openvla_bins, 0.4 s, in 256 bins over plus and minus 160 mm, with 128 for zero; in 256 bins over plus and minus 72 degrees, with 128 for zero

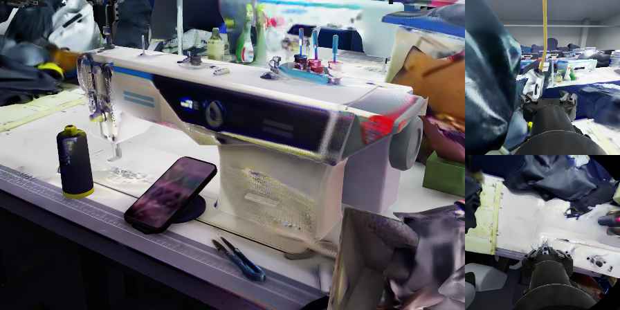R -225 -221 937, 0 92 39, 93 14 -33, 18. L -554 -431 1473, 65 -3 76, 73 28 -62, 90. Camera 419, 0 -92 -40

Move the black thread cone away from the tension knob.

126 110 114 131 125 126 205 128 128 128 128 128 128 255
